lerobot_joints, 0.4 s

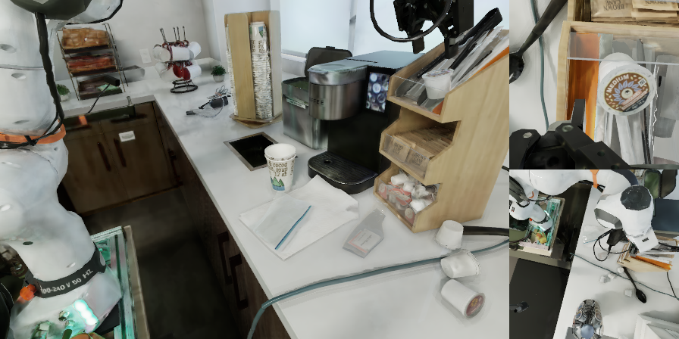R joints -9 18 -9 -74 5 115 -7, 725 -197 382, 38 -7 -92, 19 98 0, 72. Camera 195 -554 480, 34 80 -50, 90 -44 -9
{"j1.pos": -8.5, "j2.pos": 18.0, "j3.pos": -9.0, "j4.pos": -74.2, "j5.pos": 5.4, "j6.pos": 115.2, "j7.pos": -6.6, "grip.pos": 83}

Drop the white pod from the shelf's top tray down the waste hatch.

{"j1.pos": -8.5, "j2.pos": 19.3, "j3.pos": -8.9, "j4.pos": -76.8, "j5.pos": 5.6, "j6.pos": 119.2, "j7.pos": -6.7, "grip.pos": 82}
